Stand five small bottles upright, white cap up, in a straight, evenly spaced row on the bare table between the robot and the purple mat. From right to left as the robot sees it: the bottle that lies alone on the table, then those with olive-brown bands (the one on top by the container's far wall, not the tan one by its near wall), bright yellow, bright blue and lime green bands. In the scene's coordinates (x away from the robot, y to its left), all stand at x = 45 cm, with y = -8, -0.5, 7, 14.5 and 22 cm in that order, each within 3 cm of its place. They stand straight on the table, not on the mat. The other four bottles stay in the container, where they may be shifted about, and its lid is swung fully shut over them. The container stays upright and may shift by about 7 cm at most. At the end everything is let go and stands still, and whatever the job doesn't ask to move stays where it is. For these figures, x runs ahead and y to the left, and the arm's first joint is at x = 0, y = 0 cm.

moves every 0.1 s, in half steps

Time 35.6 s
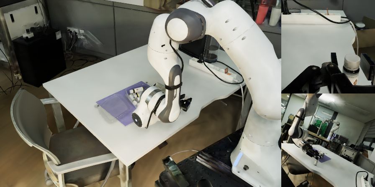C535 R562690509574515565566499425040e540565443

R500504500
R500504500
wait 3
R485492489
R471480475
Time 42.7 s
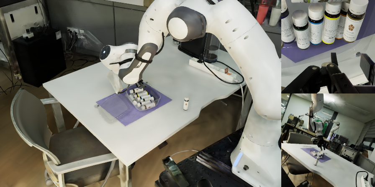C535 R507686537550575543462474589040e542562444

R497508500
hold
R504494502
R504492499
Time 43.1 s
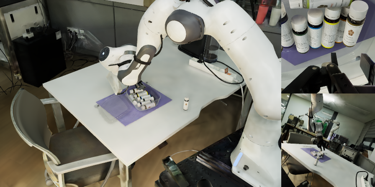C535 R506687537550575543462474589040e541564444

R504494499
R505496496
R505496496
R505496496
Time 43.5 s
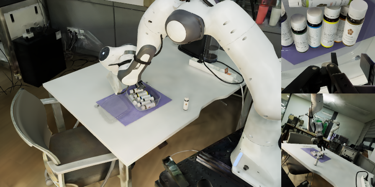C535 R506687537550575543461475589040e541564444

R503496495
R502496496
R502496496
R502496496
R502498496
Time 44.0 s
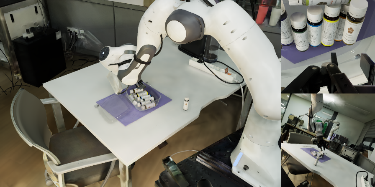C535 R506687537551575543462475589040e541564444

R500498494
R502500496
R502500496
R503502497
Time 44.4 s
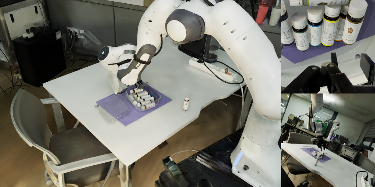C535 R506686537551575543462475589040e541563444

R503502497
hold
hold
hold
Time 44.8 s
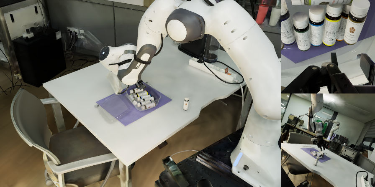C535 R507686537551575542462475589040e541563444

hold
hold
R501506504504500502488
R501510507505500503488
R501516510510500505490
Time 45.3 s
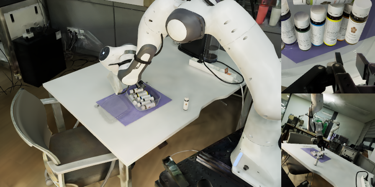C535 R507687536551575542462476589028e541563444

R499516514511500506500
R497518518514500507500
R497520524515498505500e476520481
R495522525517498504500e470524478
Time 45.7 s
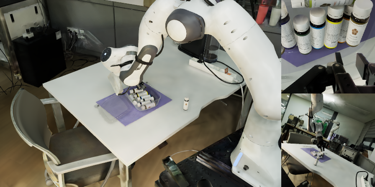C535 R508688537549575544463472589028e541563443

R494520521514498504500
R489524515511500504500
R488526516508500503500
R487524519508500503500e470532484
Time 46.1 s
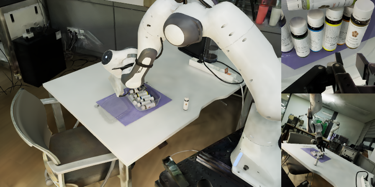C535 R508690538549574546463470588028e539565442

R486526520508500503500e469538482
R483526523507498502500
R480524520506496500500
R480522523506496500500
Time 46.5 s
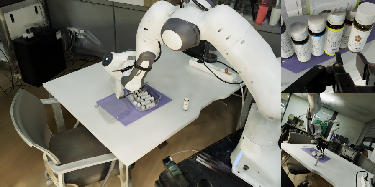C535 R508692538549574545465469588028e537567440

R478522527506496500500
R478524530506496500500e471544488
R477526528506494500500e468548485
R477522525506494500500
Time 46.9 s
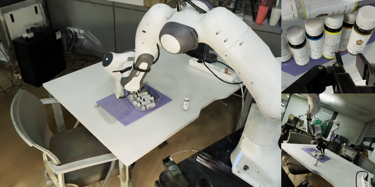C535 R508693539549575545466469589028e536568440

R479520521506494500500
R479520518504494499500
R479520516503494500500
R479518516503494500500
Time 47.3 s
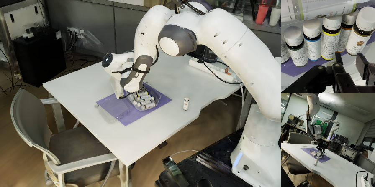C535 R508694540549574546465469588028e534570439

R479518516504496502500
R482516513
R484514509
R488510505
